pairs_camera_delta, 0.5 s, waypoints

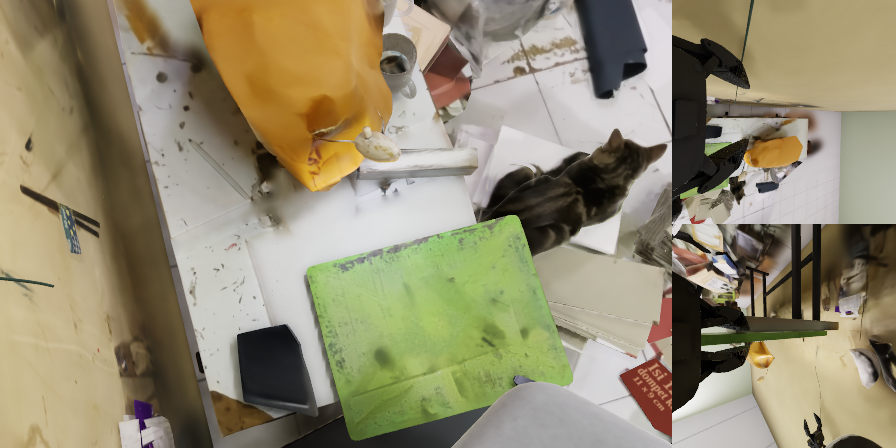R 270 234 992, -81 -58 8, 6 -21 -98, 27. L -293 -61 398, -17 -33 93, 95 -29 7, 92. Camera 1029, 0 -25 -97

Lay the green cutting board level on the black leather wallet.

R: position x=-28 y=-20 z=+6 rotation rx=-0.1 ry=+0.0 rz=+0.4 grip=+2
